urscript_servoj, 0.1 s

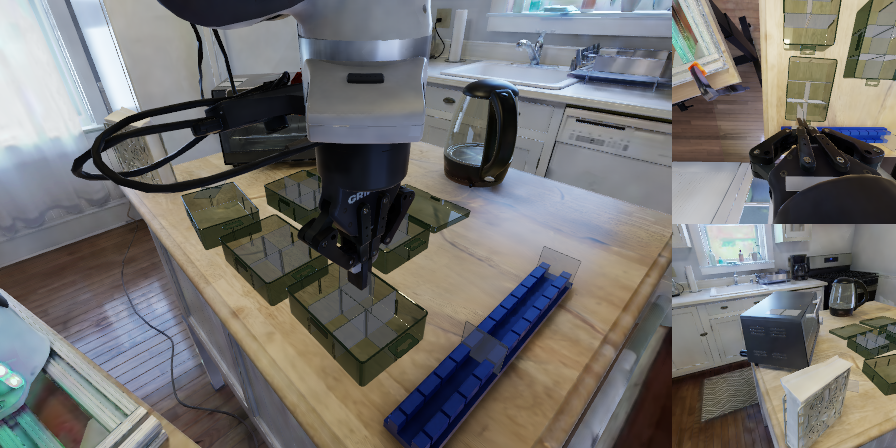R joints -58 0 -2 -134 2 133 45, 250 -432 146, 1 2 -100, 96 -28 0, 2. Camera 9 -560 384, 71 45 -54, 52 -85 -4
servoj([-1.0182, 0.0087, -0.0364, -2.3409, 0.0385, 2.3175, 0.7930])
rq_move(250)

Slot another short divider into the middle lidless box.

servoj([-0.9906, -0.0432, -0.0067, -2.4372, 0.0282, 2.3956, 0.8720])
rq_move(255)
